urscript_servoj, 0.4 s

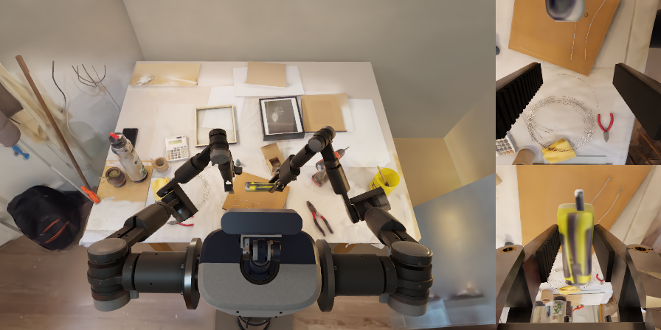R joints -49 86 66 -100 48 118 141, 423 -66 152, -1 40 -92, -100 2 2, 34. L joints -134 -103 142 -107 -43 132 9, 410 101 193, 0 -8 -100, -100 0 0, 68. Camera -165 15 1293, 52 2 -85, 1 -100 -1
servoj([-0.8636, 1.5040, 1.1433, -1.7474, 0.8414, 2.0676, 2.4528]) # right
rq_move(141) # right
servoj([-2.3407, -1.7934, 2.4816, -1.8613, -0.7434, 2.3069, 0.1491]) # left
rq_move(23) # left

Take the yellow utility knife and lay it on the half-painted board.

servoj([-0.8562, 1.5801, 1.0604, -1.7438, 0.7912, 2.0260, 2.4960]) # right
rq_move(255) # right
servoj([-2.3360, -1.7914, 2.4880, -1.8644, -0.7391, 2.3064, 0.1472]) # left
rq_move(17) # left
